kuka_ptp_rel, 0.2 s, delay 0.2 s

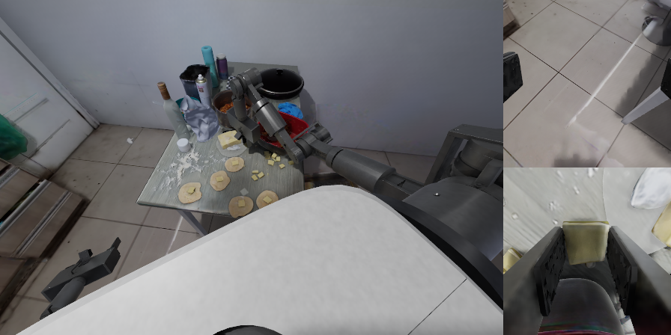R joints 156 -89 -106 -54 8 117 -95, 595 -283 79, 5 -13 -99, 96 26 1, 27. L joints -87 -37 165 -123 44 68 -98, 436 431 -24, 76 0 -65, 0 -100 0, 94. Torso joints 407. Base. Head -27 55. Camera 55 -30 715, 51 -26 -82, -46 -89 0

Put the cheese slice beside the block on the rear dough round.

R: PTP_REL {A1 -1.28, A2 -2.14, A3 -4.02, A4 -0.94, A5 2.68, A6 -0.69, A7 -2.70}
R: GRIP(21.5)
SET_base({forward 0.0, left 0.0, turn_left -0.19})
